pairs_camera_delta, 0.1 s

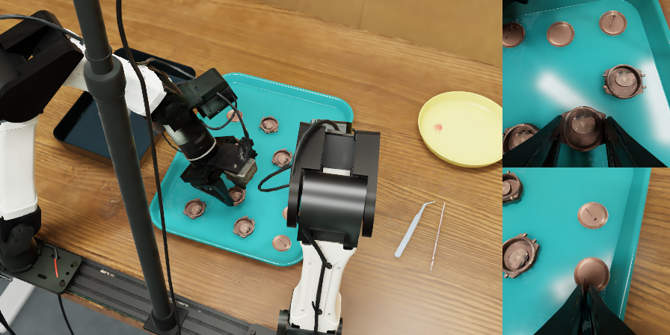R 122 11 1206, 0 -7 100, 100 5 0, 2. L -31 43 1165, 52 71 48, -51 70 -49, 37. Camera 999, 0 -59 -81

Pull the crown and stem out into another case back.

R: position x=+5 y=-8 z=-2 rotation rx=+1.2 ry=+2.3 rz=+0.2 grip=-2 | L: position x=-10 y=+14 z=+4 rotation rx=-0.7 ry=-1.9 rz=+1.4 grip=-11
